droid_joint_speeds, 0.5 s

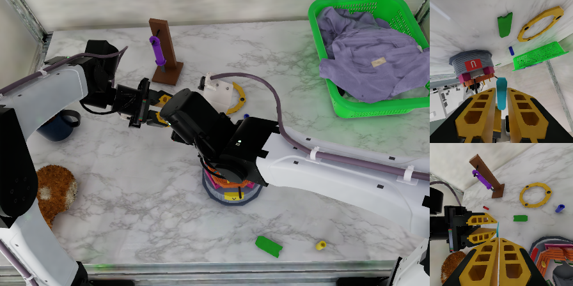R joints 59 105 79 -18 25 60, 328 77 162, 71 32 -62, -3 -88 -48, 0. L joints -5 112 79 -47 59 -79, 364 117 118, -2 -86 -50, 92 -21 33, 15. Camera -4 8 696, 45 4 -89, -1 -100 -5

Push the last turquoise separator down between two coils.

[0.00, 0.01, 0.00, 0.00, 0.01, 0.01, 0.77, -0.01, 0.00, -0.01, 0.01, 0.01, -0.01, 1.00]
